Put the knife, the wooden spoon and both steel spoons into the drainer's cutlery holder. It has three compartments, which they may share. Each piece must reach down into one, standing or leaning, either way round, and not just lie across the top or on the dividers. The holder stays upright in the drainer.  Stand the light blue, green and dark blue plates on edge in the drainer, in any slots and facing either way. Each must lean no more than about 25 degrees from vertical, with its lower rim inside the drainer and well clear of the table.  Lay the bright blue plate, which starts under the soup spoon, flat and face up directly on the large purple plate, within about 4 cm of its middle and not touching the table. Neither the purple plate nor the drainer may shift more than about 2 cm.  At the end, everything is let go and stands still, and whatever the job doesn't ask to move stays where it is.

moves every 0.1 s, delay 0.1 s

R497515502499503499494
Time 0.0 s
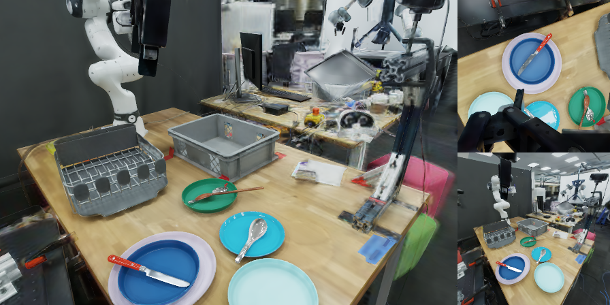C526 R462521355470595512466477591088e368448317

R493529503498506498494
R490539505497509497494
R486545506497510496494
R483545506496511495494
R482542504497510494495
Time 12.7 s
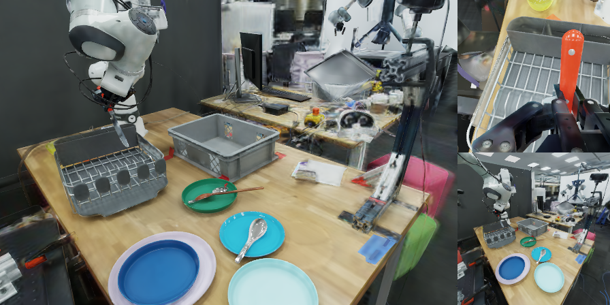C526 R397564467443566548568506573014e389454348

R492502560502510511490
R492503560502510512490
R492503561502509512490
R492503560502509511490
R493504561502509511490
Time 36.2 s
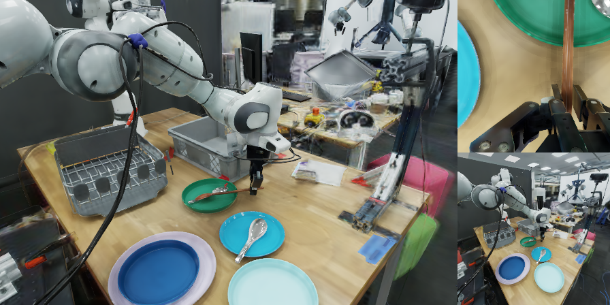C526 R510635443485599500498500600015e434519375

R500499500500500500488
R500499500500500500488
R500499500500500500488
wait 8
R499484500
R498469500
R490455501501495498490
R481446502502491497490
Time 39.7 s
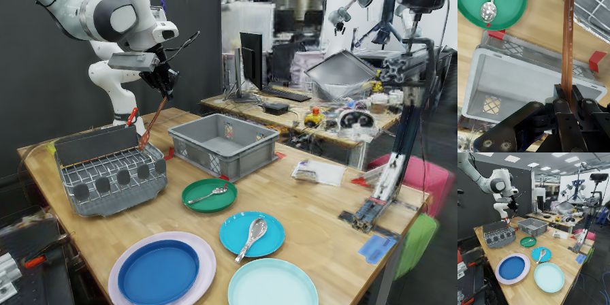C526 R446558464512593536408497540012e385453347

R455485507508480493490
R457487507507481494490
R454489508508481494490
R453490508508481494490
R455492507508482494490
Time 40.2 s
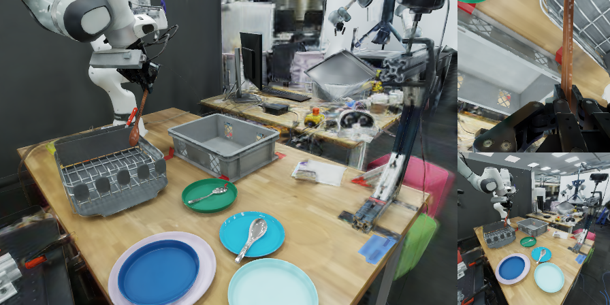C526 R430553468506588547402497519012e378451343

R454494507509482494490
R453496508509481495490
R455497508509482495490
R454498508509482495490
R455498508509482495490
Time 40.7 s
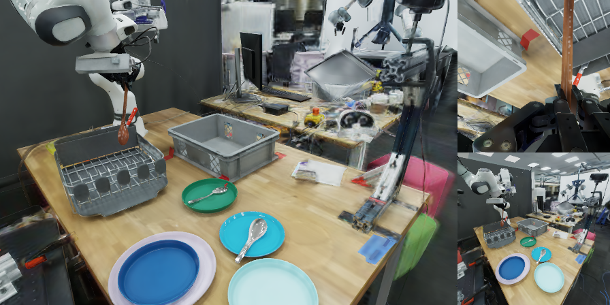C526 R412552473496583556400497497012e374450342

R456498508508483495490
R456498508508483496490
R455498509508483496490
R456498510509483497490
R455498512509482498490
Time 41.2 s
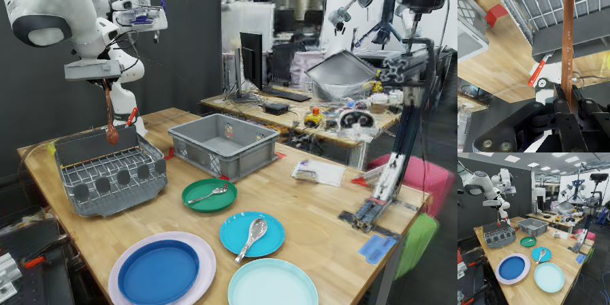C526 R395552477484576562403499476012e372450342

R455498514509482499490
R457498515508483499490
R456500516508483500490
R455502517508482500490
R456504518508483500490
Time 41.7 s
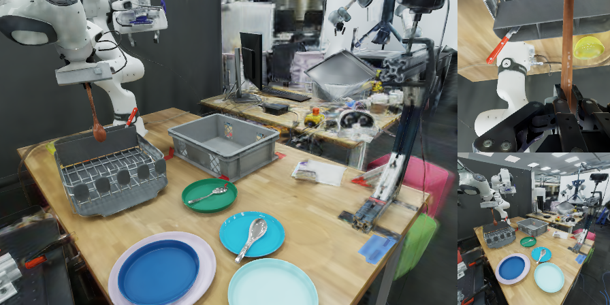C526 R375550481467568565411500454012e371450344

R456505519507483501490
R456506519507483501490
R457506519507483502490
R456506519508483502490
R455506519508483502490
